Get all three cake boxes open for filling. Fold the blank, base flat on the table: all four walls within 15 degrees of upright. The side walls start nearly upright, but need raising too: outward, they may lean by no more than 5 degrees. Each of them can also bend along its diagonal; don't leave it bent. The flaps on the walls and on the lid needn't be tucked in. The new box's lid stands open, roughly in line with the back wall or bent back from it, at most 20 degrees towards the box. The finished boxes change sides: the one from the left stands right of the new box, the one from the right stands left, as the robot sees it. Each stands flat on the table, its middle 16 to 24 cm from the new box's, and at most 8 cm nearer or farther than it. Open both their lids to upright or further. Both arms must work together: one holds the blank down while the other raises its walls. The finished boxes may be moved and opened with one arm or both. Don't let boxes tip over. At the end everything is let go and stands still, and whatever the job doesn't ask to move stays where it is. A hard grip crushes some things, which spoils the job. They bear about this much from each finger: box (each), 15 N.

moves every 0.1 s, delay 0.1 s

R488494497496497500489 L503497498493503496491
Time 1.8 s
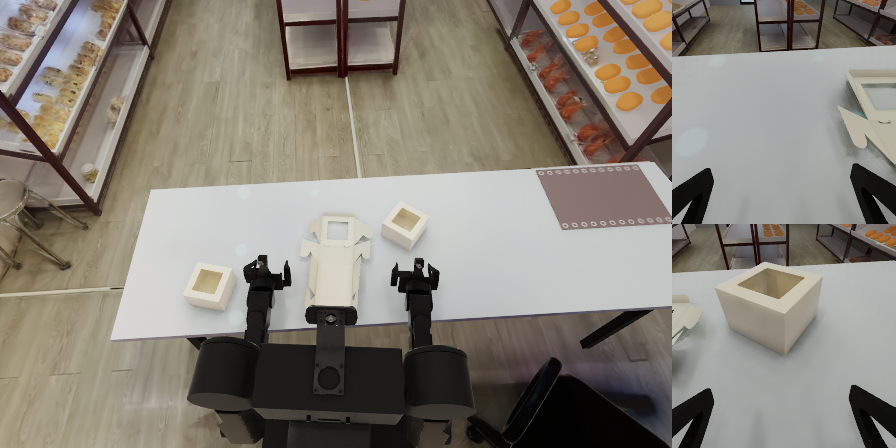C556 R555792406504536593600499496099e561789286 L440791409503535593600499497099e425789289

R475489494493495500489 L505494496487507493491
R467479494494493500483 L503482500488507492484
R465476495494493500490 L497475503490506493490
R464475497495493501484 L499478501490507493484
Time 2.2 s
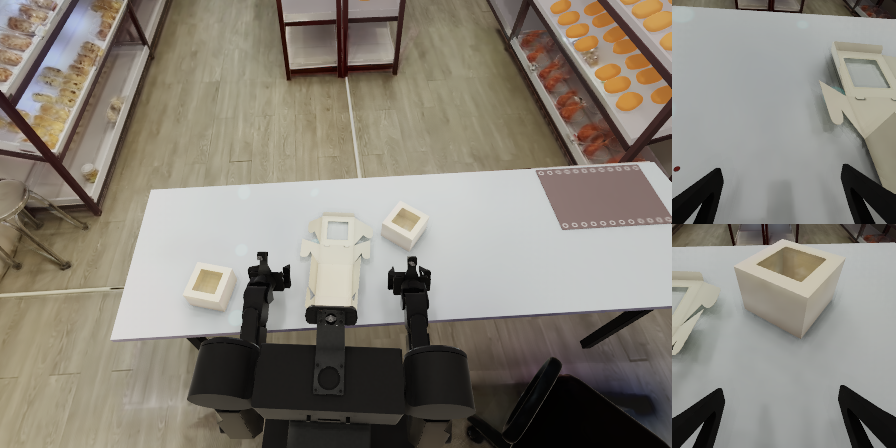C556 R549791403500549587600497502080e561789287 L444793406517554582598484490082e424789292

R462476497496493502490 L501483498488507494490
R463480496496493501485 L500486499488507494485
R462483495495493501492 L502485500489507493491
R461487494494493501486 L499490500488506493487
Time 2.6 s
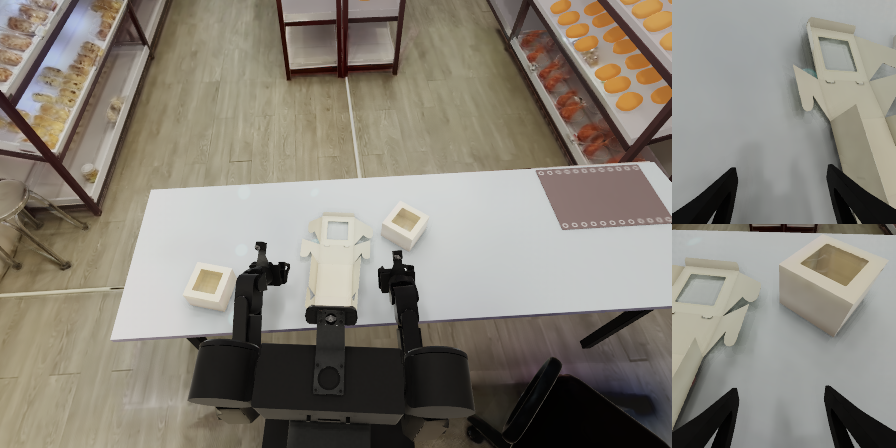C556 R536786401492558581599498511060e558790292 L448790404534567566594469483061e421788300

R460489495494493501491 L499494500487506492492
R460492495494493501487 L498497500486506493487e472489523
R461493495494493501493e490500518 L497500500485506493492e466486522
R461495494494494502488e492499519 L498504498485509496488
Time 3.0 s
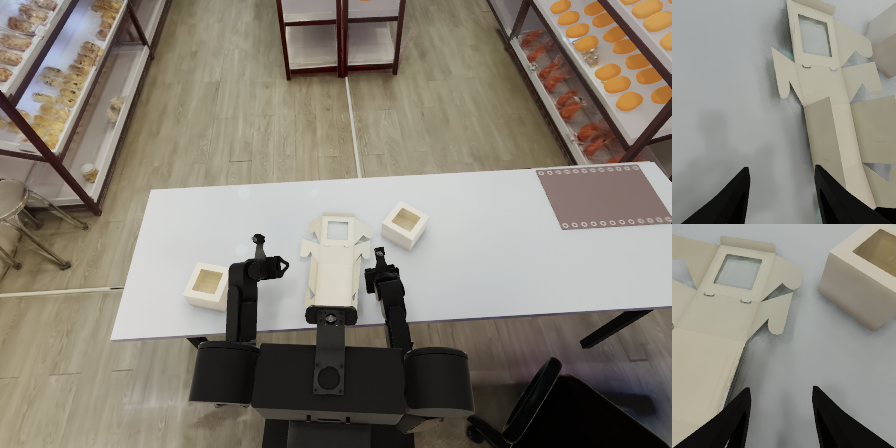C556 R523785398486568572598499520042e553790298 L450787402550573547586452483044e417786308

R461496494494493501492 L504503499485508493492
R462498494493493500488 L506504498484508492487e462478522
R460498495493493501492 L500505497484508495492e452471522
R459499494493493501488e487497521 L496507498485508497488
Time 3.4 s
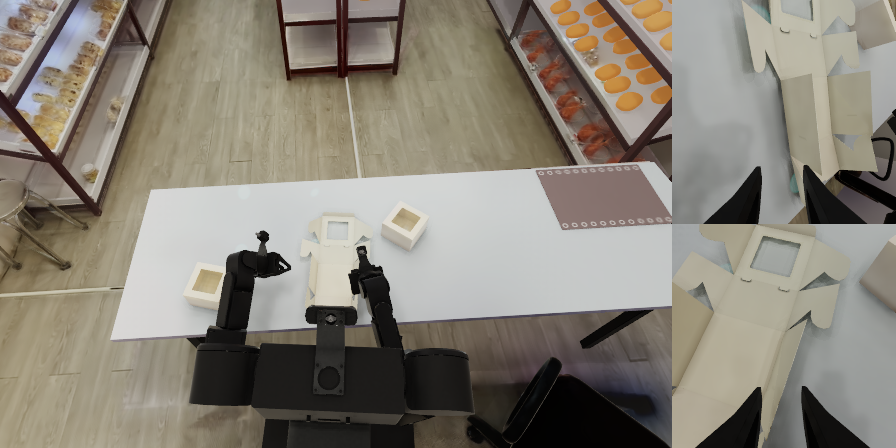C556 R510785395480575564596501528026e550790304 L454787399565573522576437485027e406780317

R461500494493494501492e491496522 L501506498485508494492
R475499497496495500500 L500505499490504497500e476479515
R479499498496496501494 L494507500491503500493e479480513
R475499496495496501494 L498503497490505497493
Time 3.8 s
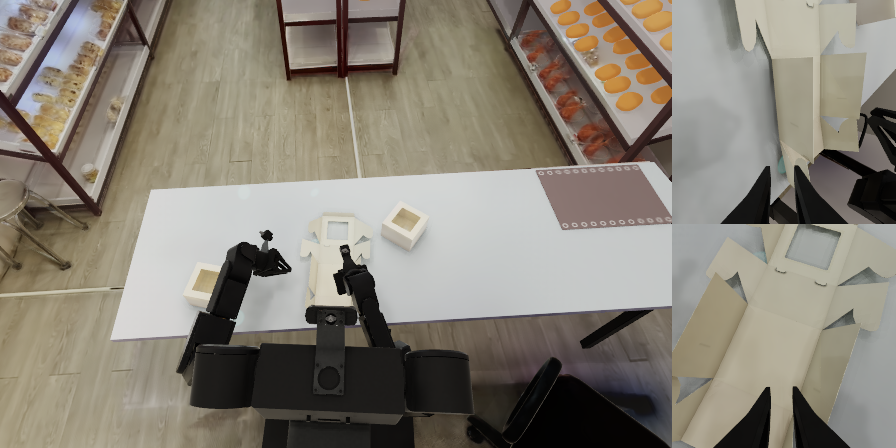C556 R500786393477580556594503534014e547789310 L456789398572569504569429491015e395772324

R470497496495495502500e494495520 L500504500491504497500
R479496498497497502500e503495520 L499502500495502498500e486485510
R486497500499496499491 L495504500495502500492e484482510
R492503499497498498491 L492503500495503501492
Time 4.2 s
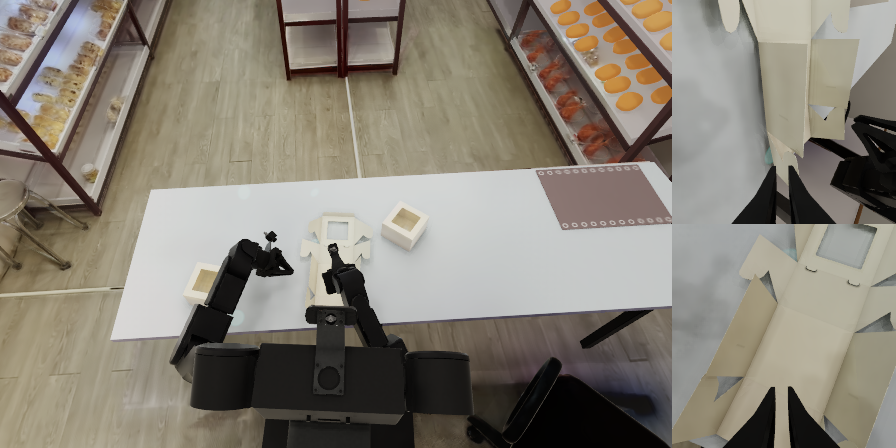C556 R491784392473582551592507538005e544788315 L458789397576564492564423495004e392768328

R490503498497498499500 L496502502495502499500
R489500499498498501500e507495516 L499502500496502498500e490486509
R488498499498498501500e509494519 L500502500496502499500e487483510
R491499500500497498500 L493503500497502502500
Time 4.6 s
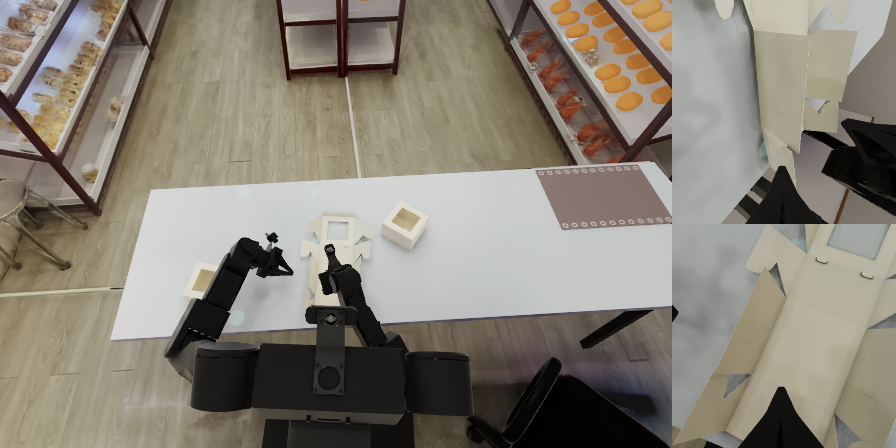C556 R487785391472584547592509539000e545787318 L459790396578561485561421498000e389764331

R495502500498498498500 L494501502497501500500
R493503498498498499500e506496512 L497502500497501500500e490485509
R495499501e506496512 L498501501e490485508
L491502502500501504500
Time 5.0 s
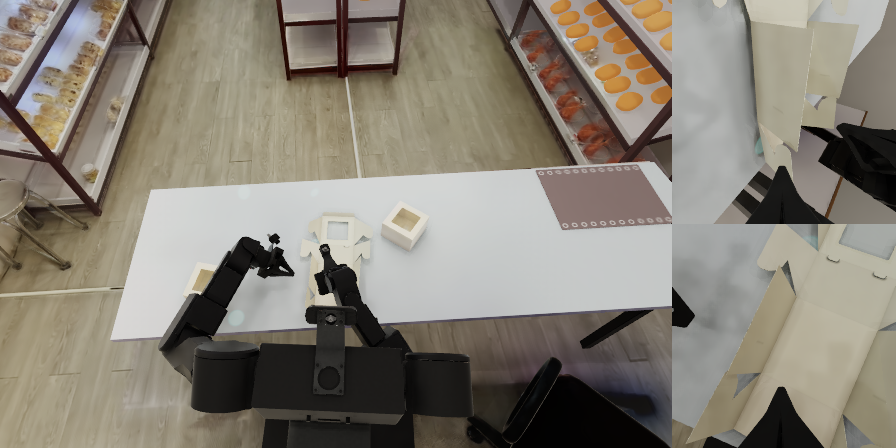C556 R484786390472585545591509541000e546786322 L459790395579558481559419501000e387761334

R502501501 L493502502
R502501502 L494500503
R502501501 L497499502
L497499502
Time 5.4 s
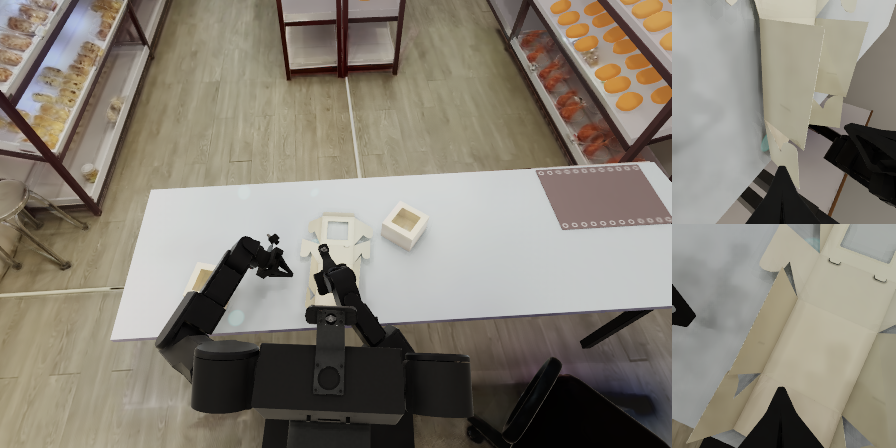C556 R485786390472585545591508541000e547786323 L458791395578560480561421501000e385759334

L497499501
hold
hold
hold
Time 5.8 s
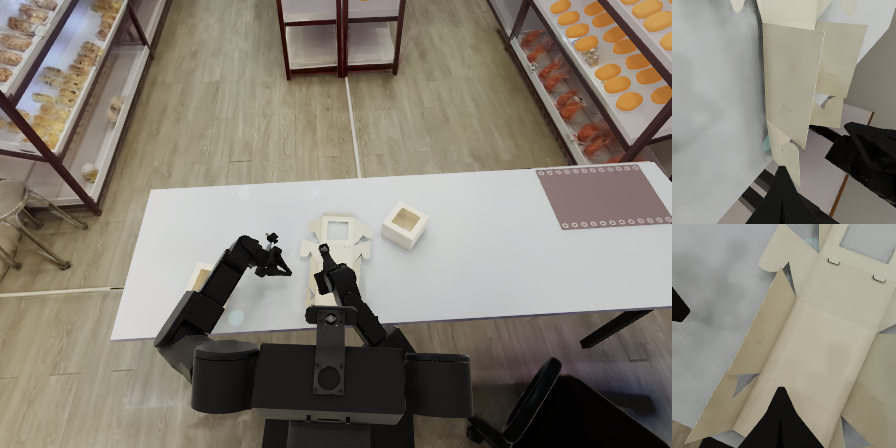C556 R485786391472585545591508541000e548786323 L457790396577560481562421501000e385758335

hold
R497515501 L505505499
R495530502 L509509498
R496539498497499499500 L512511496e498495505
R498544493496499499500e511502492 L514515493e497493506
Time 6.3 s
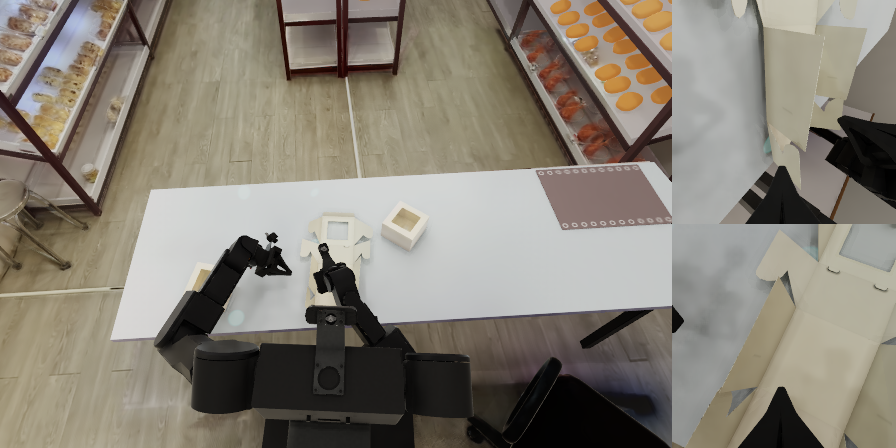C556 R483790394471583547591508541000e548786323 L458791397578560483561421501000e385758335

R499545494497500499500e512502493 L511515492499502501500
R502543494498499497500 L507512497
R501533493497500498500 L512514495e502498506
R499525492497500499500 L517519492e504499507
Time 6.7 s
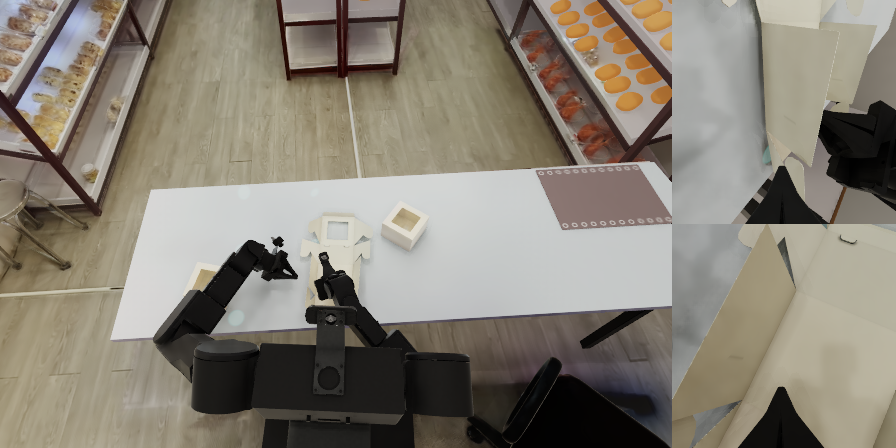C556 R484804394471584547591508541000e552786321 L462795395578560483561421500000e385757336

R498519493 L520515492498503501500
R498517493 L520509498
R499513492e505500499 L523505500
R499509492e505499501 L528504498
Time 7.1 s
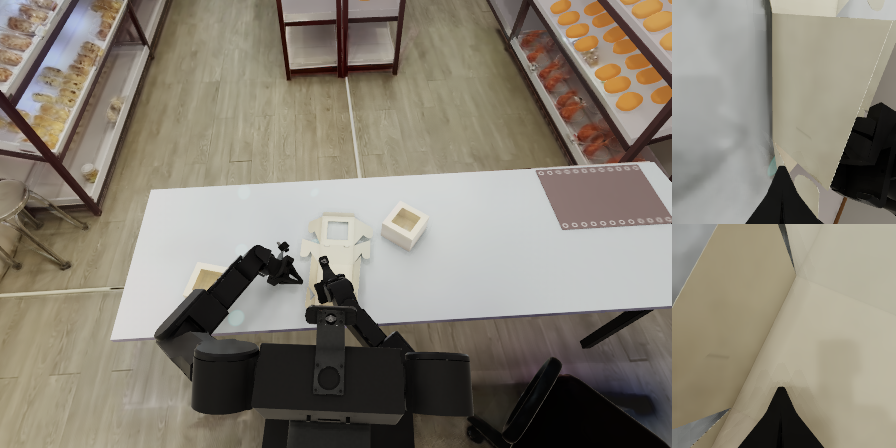C556 R483809394471584546591509541000e552786319 L466800394577561482562422501000e386757338

R500504495 L525503497
R500503497 L521501498e508501509
R500503497 L520500499e507499510
R500503497 L519499498
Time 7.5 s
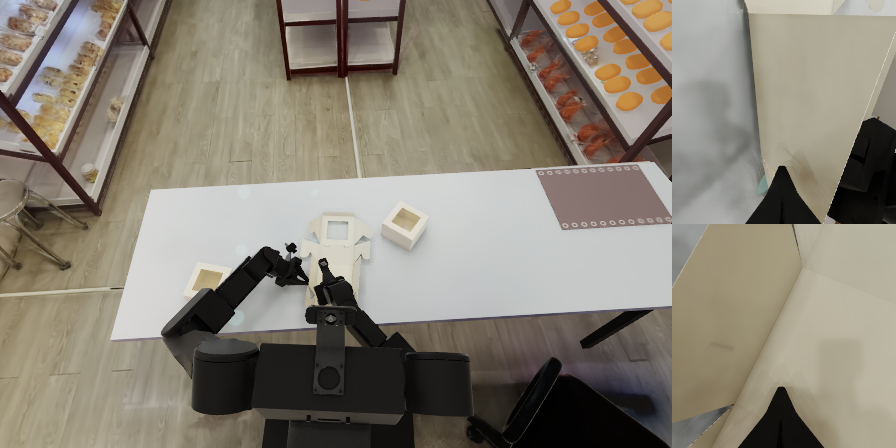C556 R483810393471584546591509541000e553786320 L472802393577562482563422501000e389758340

R500503497 L516499497
R500503497 L514499496
R500502498 L512499497
L511499497
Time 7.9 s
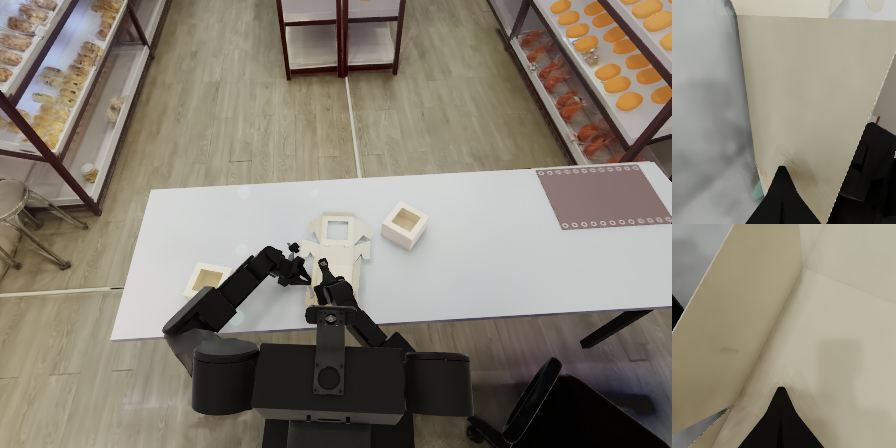C556 R483810393471584546591509541000e553786320 L474802394577562482563422501000e390758342

L498492499
L484486502
L476485505
Re505498504 L467486512501498500514
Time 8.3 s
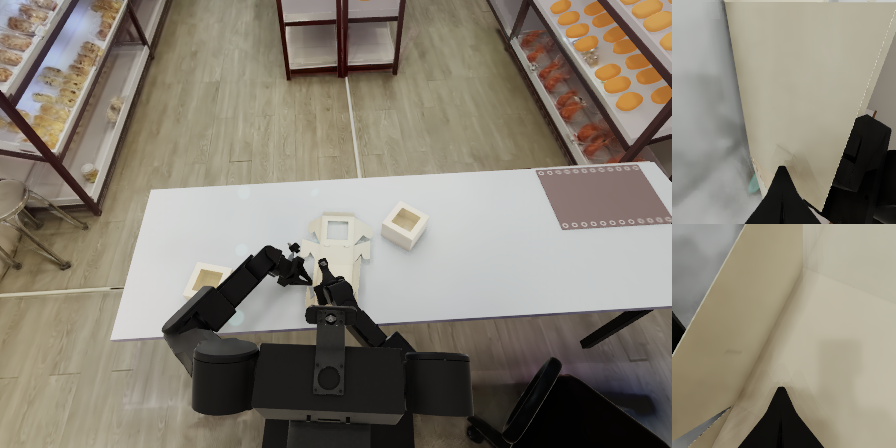C556 R483810393471584545591509541000e553786320 L474800392577560479561421500000e389757342

Re505498505 L466484517501498499506
L472488517501498500505e486481504
L480496527502496500500e495484512
L485503534502496500507
